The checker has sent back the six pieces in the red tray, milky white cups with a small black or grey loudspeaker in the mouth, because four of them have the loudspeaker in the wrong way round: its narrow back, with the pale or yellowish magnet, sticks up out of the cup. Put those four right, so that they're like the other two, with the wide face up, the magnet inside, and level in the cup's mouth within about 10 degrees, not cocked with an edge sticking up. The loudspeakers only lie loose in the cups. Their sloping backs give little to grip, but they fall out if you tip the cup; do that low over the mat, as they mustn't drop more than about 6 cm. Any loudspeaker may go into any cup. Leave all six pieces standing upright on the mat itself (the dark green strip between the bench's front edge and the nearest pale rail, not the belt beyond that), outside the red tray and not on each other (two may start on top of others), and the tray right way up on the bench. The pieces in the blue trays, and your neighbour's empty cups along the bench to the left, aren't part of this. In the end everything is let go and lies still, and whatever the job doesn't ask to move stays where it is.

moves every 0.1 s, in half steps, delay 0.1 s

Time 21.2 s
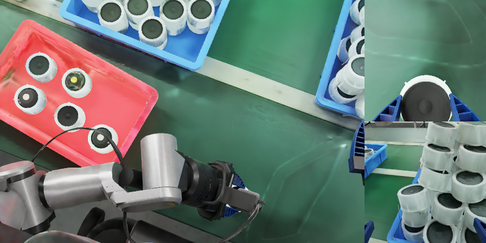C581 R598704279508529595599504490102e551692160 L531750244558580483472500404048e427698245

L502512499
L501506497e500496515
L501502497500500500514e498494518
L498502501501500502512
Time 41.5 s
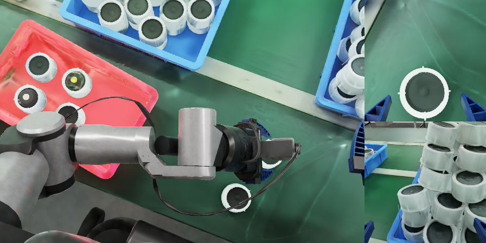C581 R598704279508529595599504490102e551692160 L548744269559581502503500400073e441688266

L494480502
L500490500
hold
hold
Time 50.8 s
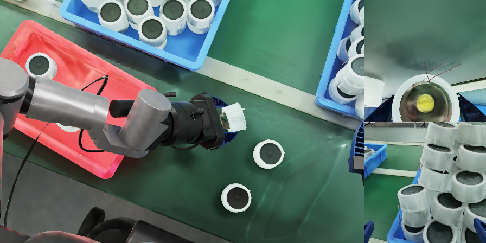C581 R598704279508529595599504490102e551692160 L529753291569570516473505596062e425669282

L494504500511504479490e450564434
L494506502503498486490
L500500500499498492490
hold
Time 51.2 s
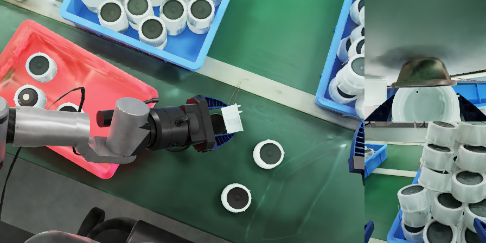C581 R598704279508529595599504490102e551692160 L528753291579559518477500597062e416679272

hold
hold
L505496502493494498490
L510492503484488498490
L519486503459470495490
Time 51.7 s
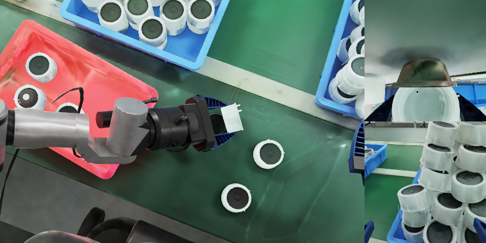C581 R598704279508529595599504490102e551692160 L528753291579559518474504596062e416680271

L527478504439454492490
L530478505427442490490e518524480
L530484505421434490490e522534468
L526492501417430490490
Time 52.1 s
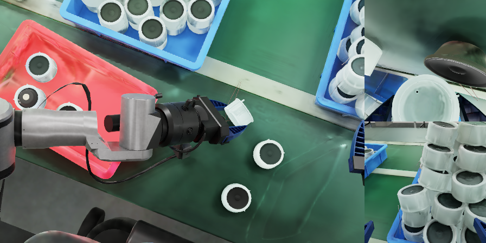C581 R598704279508529595599504490102e551692160 L533751292574565518440551562062e421683269

L525494503419428491490
L519498505420426488490
L519498503421426486490
L508502503422424483490
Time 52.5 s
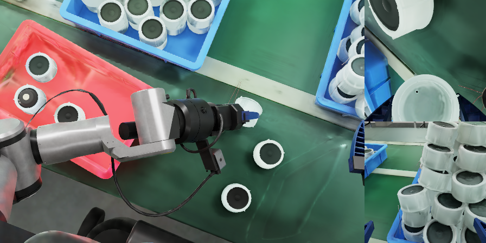C581 R598704279508529595599504490102e551692160 L537750292571569517431572497062e426690261

L504500500424424481490
L500502500424424482490
L498502501424424482490
L498506501424424482490
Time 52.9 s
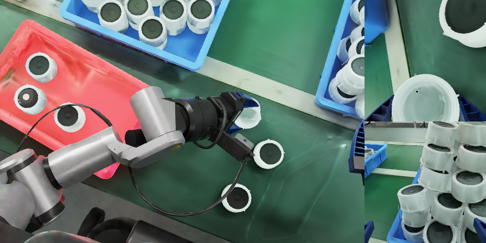C581 R598704279508529595599504490102e551692160 L538750292570569517462557427062e432697249

L498512501424426482490e526510462
L500518500433434483490e517504478
L498524501445446487490
L501522497467466492490
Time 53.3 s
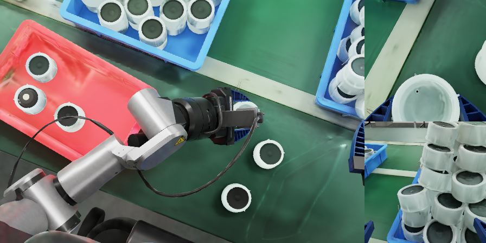C581 R598704279508529595599504490102e551692160 L538752292570570517512513401062e437699242

L500520500481482497490
L500514500493492498490e482496526
L500506500e473492536
L499504498503504501514
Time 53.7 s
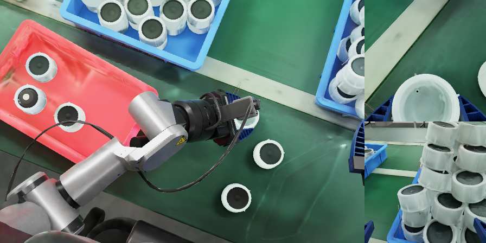C581 R598704279508529595599504490102e551692160 L538756292570570518525499403062e438699241

L503500497500502500513
L502500499500502500510
hold
hold
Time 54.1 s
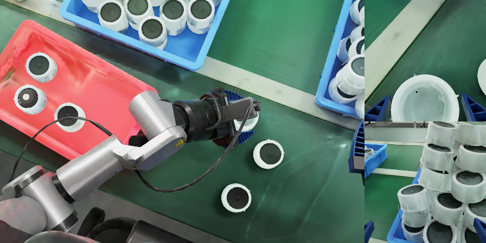C581 R598704279508529595599504490102e551692160 L538756292570570517524500403073e436699243

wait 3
L490492497
L481484497
L455472490
L434464485e423494500
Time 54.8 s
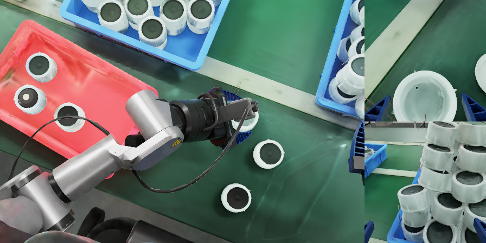C581 R598704279508529595599504490102e551692160 L536754291570570517523500403074e433699243

L418466483498498507493e415490503
L416470477497500514493
L427478479496500517495
L432486486497500519500
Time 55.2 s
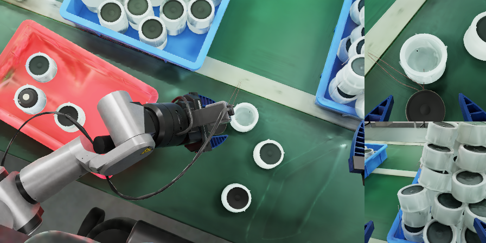C581 R598704279508529595599504490102e551692160 L518747287564576515523500403067e419697243

L454492492499500513500
L473496496499498509500
L488500498
L496498501
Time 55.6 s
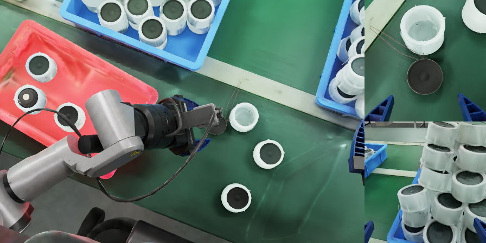C581 R598704279508529595599504490102e551692160 L512746285558580514523500403067e416696243

hold
hold
L508510503
L516520507
L531536507
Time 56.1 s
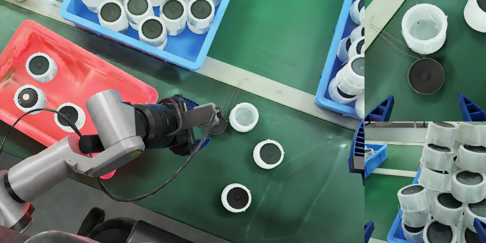C581 R598704279508529595599504490102e551692160 L513747286558580515524500403067e417696243

L540548508
L537546507
L530538505
L519522503
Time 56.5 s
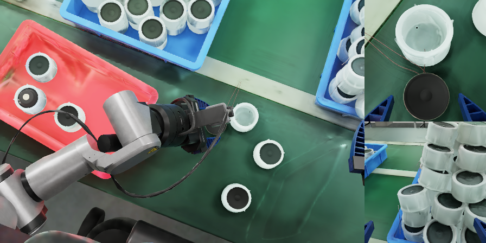C581 R598704279508529595599504490102e551692160 L519756288558580515524500403067e423698244

L511512500
L504504500500500500468e498496512
L504500499500500500468e495496510
L500500500500502500481
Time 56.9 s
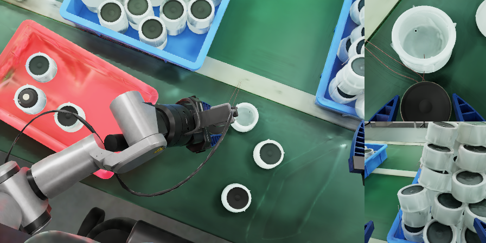C581 R598704279508529595599504490102e551692160 L521758288558580515524500403051e424698245

L502500499500502500488
L500500500500500500488
L502500499500500500488
hold
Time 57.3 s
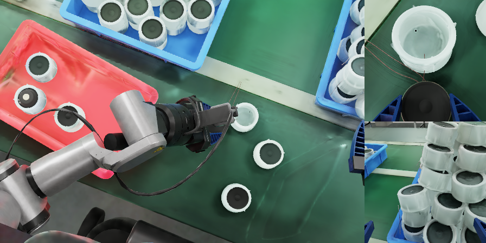C581 R598704279508529595599504490102e551692160 L521758288558580514524500403048e424697246

hold
L502488499
L500474500
L505452502
L505440507
L522446513
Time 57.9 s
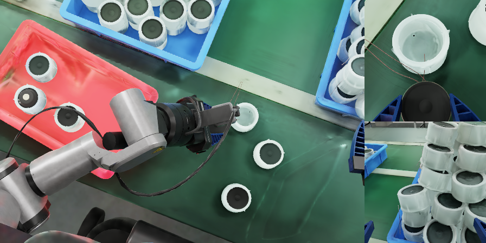C581 R598704279508529595599504490102e551692160 L521753287557581513524499403048e424697247

L536460516
L537478511
L527492509e516492524
L513500506e504492520
